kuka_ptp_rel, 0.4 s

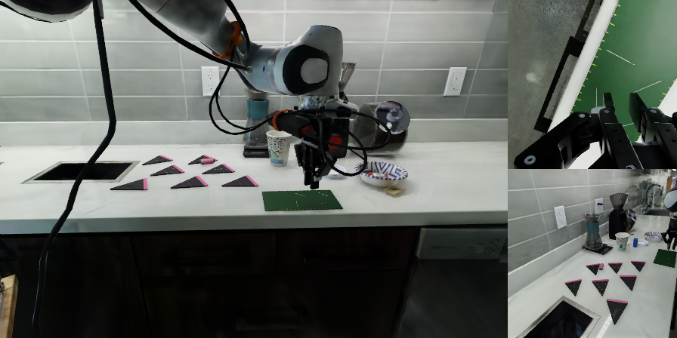R joints -1 42 1 -77 -2 120 11, 740 1 60, 1 0 -100, 17 99 0, 22. Camera 261 -426 351, 53 76 -38, 82 -58 0

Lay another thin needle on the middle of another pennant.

PTP_REL {A1 -1.02, A2 1.76, A3 -0.04, A4 1.63, A5 0.33, A6 0.03, A7 -0.99}
GRIP(21.8)
